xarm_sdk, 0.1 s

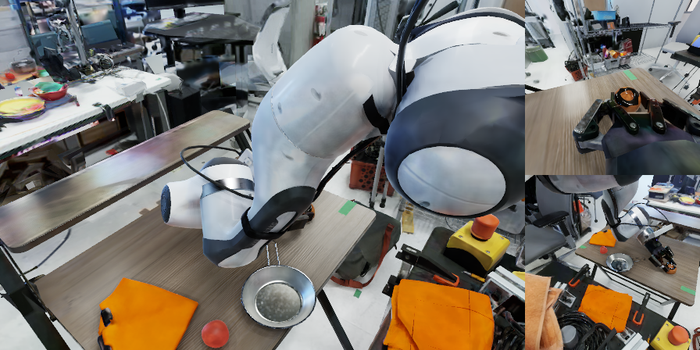R 613 -149 25, -30 -86 -42, -94 33 0, 59. Camera 271 405 562, 53 -63 -56, -77 -64 0
arm.set_servo_cartesian([613.3, -149.1, 25.5, 179.4, -64.9, -108.6])
arm.set_gripper_position(570)

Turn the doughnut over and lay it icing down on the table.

arm.set_servo_cartesian([631.9, -142.8, 81.1, 178.8, -63.6, -101.9])
arm.set_gripper_position(181)
